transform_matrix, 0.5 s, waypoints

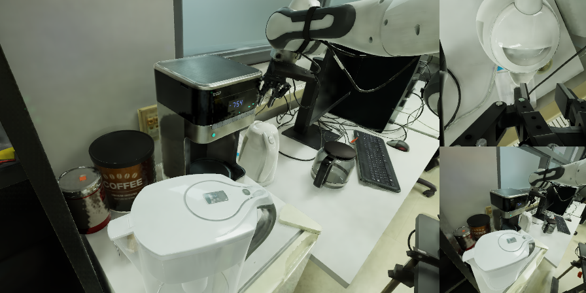R 770 -259 307, 18 5 -98, 70 70 17, 36. Camera 433 525 660, 46 -69 -56, -81 -59 7
matrix: -0.692 0.699 0.182 0.770 0.716 0.696 0.054 -0.259 -0.089 0.168 -0.982 0.307; gripper: 0.036

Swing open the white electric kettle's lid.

matrix: -0.697 0.707 0.116 0.762 0.717 0.684 0.134 -0.253 0.015 0.176 -0.984 0.263; gripper: 0.000
